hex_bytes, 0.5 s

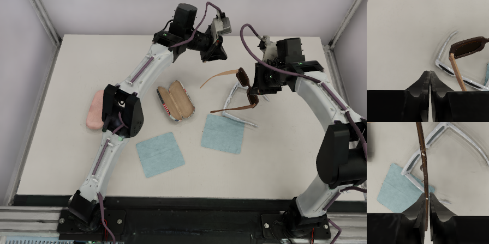R 221 796 569, -37 77 52, 93 27 27, 4. L 133 759 686, 92 38 10, 9 4 -100, 0. Camera 938, -1 87 49, 100 1 0

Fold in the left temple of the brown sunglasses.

800800800800800800FFF722A7D7DE7F07E17D2FFF
